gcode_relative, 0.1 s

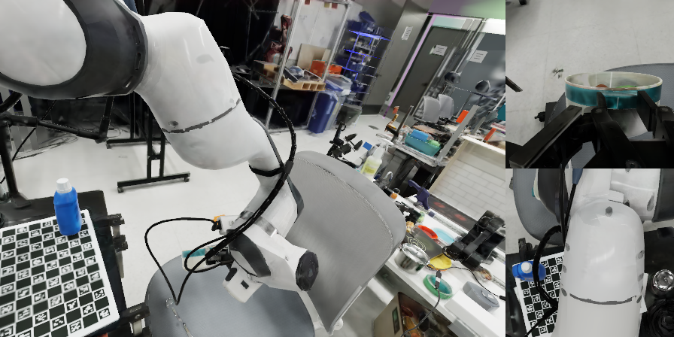R 574 15 92, -12 76 -64, 98 -1 -19, 36. Camera 312 -400 657, 54 69 -49, 84 -50 22

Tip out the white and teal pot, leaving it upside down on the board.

G91 G1 X3.9 Y4.7 Z-4.7 A-1.6 B1.4 C-1.7 S0.0
